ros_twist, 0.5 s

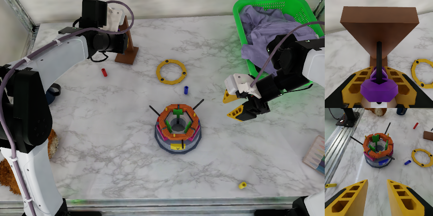R 281 -146 126, -11 73 -67, 99 15 1, 36. L 557 176 99, 65 -18 -73, -26 -97 1, 19. Camera -4 8 696, 45 4 -89, -1 -100 -5

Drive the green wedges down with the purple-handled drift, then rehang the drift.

right_twist: {linear: {x: 0.000, y: 0.000, z: 0.000}, angular: {x: 0.00, y: 0.00, z: 0.00}}
right_gripper: {position: 0.036}
left_twist: {linear: {x: -0.012, y: 0.003, z: -0.002}, angular: {x: 0.00, y: 0.00, z: 0.00}}
left_gripper: {position: 0.000}
